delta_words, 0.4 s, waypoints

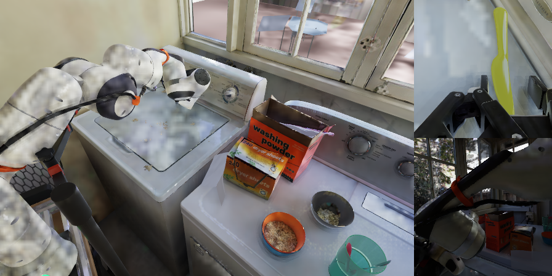R -120 660 1030, -30 72 63, 90 -1 44, 48. Camera 685, 0 67 74, 100 0 0

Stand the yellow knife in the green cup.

R left 4 down 12 near 1 tipleft 1 close 1
